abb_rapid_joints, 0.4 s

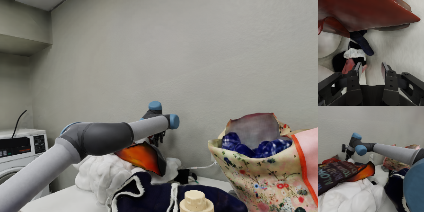R joints -169 -27 24 -117 -74 -79, 915 391 197, 41 36 -84, 90 0 44, 38. Camera 31 -507 444, 71 71 -1, 70 -71 -6
MoveAbsJ [-168.5,-26.9,24.0,-116.6,-74.1,-79.1], vmax, fine, tool0;
g_MoveTo 38.2;

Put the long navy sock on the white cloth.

MoveAbsJ [-169.2,-37.3,26.7,-104.4,-79.8,-68.6], vmax, fine, tool0;
g_MoveTo 38.4;
